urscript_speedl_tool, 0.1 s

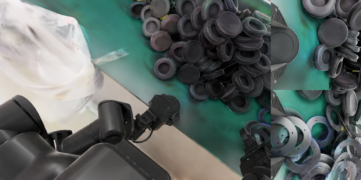R 507 783 27, 52 77 37, 67 -10 -73, 94. L 148 776 167, 52 72 46, 66 0 -75, 82. Camera 793, 0 96 29, 100 0 0

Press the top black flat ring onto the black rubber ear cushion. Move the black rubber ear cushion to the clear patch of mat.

speedl(in_tool([-0.011, -0.013, 0.001, 0.03, 0.01, 0.03]), a=5) # right
rq_move(129) # right
speedl(in_tool([-0.010, -0.008, -0.001, 0.00, 0.00, 0.00]), a=5) # left
rq_move(158) # left
